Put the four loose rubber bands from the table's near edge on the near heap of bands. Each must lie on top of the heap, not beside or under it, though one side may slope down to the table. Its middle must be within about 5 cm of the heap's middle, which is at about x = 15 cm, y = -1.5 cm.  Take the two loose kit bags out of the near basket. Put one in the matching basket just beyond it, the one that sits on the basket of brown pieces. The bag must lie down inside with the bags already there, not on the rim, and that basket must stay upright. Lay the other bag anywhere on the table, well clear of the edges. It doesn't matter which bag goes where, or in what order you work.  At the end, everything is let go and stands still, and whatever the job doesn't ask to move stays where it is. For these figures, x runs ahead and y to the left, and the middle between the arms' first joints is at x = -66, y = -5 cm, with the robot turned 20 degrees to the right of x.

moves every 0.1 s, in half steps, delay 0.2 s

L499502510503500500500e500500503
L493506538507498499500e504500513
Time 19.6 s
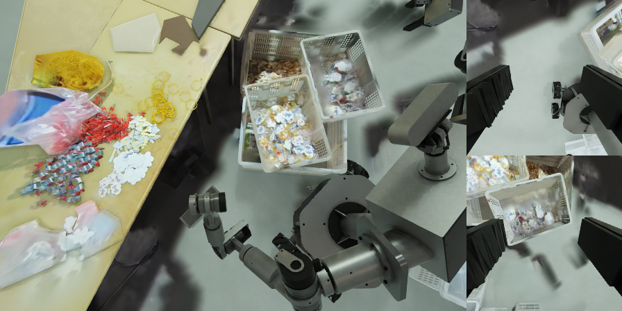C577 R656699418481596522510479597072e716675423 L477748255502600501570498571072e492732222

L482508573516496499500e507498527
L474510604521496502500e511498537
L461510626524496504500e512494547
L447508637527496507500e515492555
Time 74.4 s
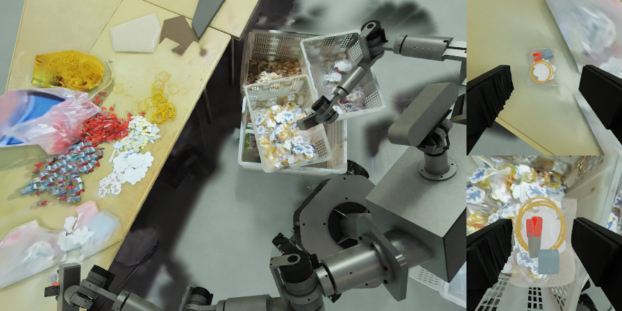C577 R589802362494594533590491542057e632709397 L356738193435576496493499600071e471696175

R567520628504512507500e583476587
R591514644506514506500e601466594
R609506639506514506500e612456589
R616498621503514506500e614448576
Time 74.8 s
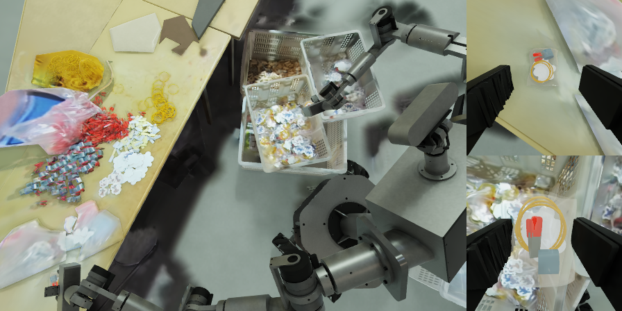C577 R602806386492593536594494534057e646705410 L356738193435576496493499600071e471696175

R612492597501514504500e604446557
R593488571501510501500e583456539
R556490540501506501500e551472520
R523496514e518490507
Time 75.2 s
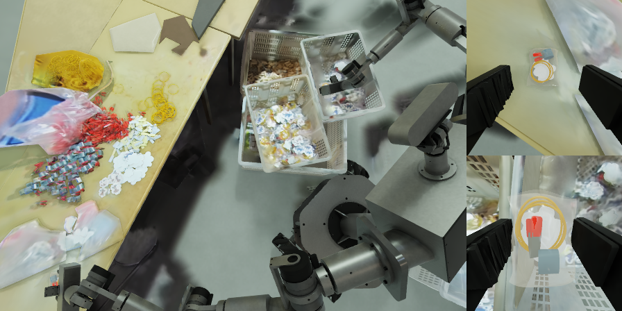C577 R625805407492592538596497526057e665696423 L356738193435576496493499600071e471696175

R506500503
hold
hold
hold
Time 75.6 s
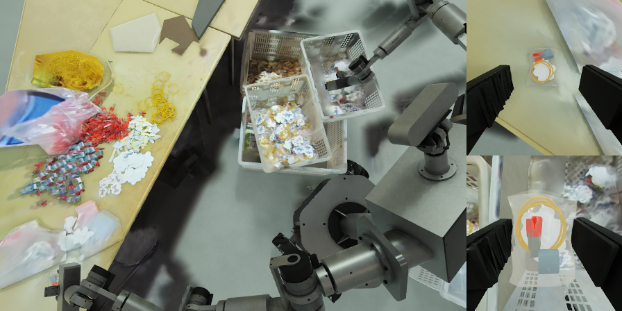C577 R627804409492592539597498525057e670694425 L356738193435576496493499600071e471696175

R500510503e501506499
R503540511497504500500e506518494
R513576524494506503500e516532490
R529604536494508503500e526542486
R553620549494508500500e533550482
R576622557496506499500e540550481
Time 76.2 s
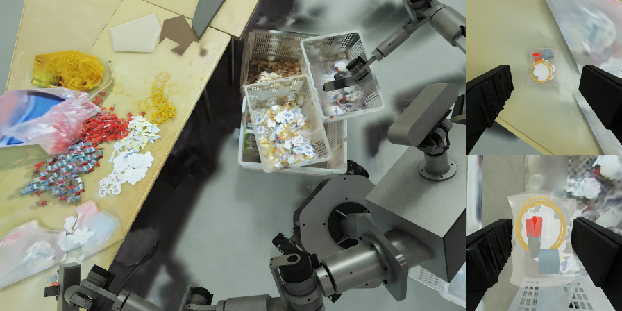C577 R629819413491593536598501521057e673699423 L356738193435576496493499600071e471696175

R596610563e541544479
R601592560501502496500e540538481
R590566549503502494500e534528483
R561538527e521516490
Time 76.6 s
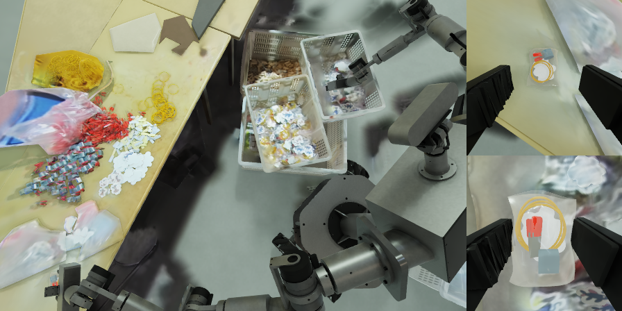C577 R646842426493594534598501518057e680708419 L356738193435576496493499600071e471696175

R528514512e509506497
R506502503
hold
hold
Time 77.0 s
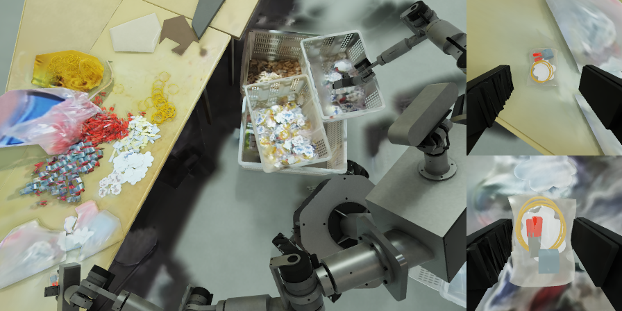C577 R654846430495593535598499518057e684710418 L356738193435576496493499600071e471696175

hold
R501502499499500499514
R501504499
R500504500500498500506
hold
